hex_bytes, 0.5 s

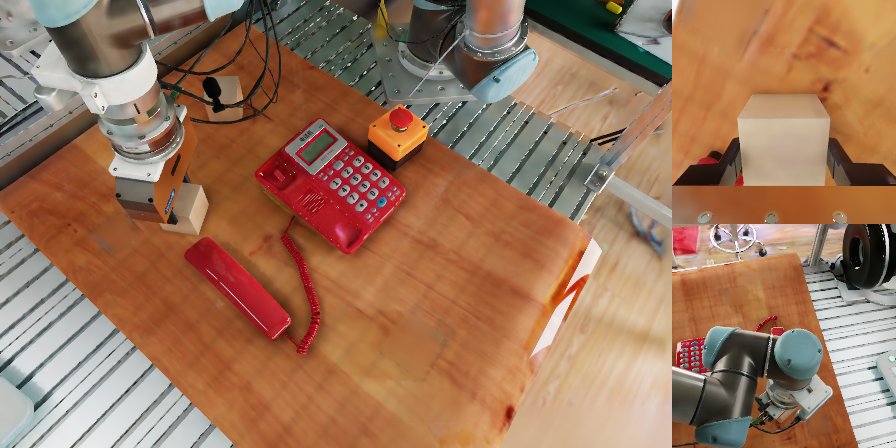R -227 601 376, 0 100 -1, 16 1 99, 59. Camera 653, 3 87 49, 100 -3 0

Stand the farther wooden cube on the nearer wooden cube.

7FB81D6927FD7FB7D794C
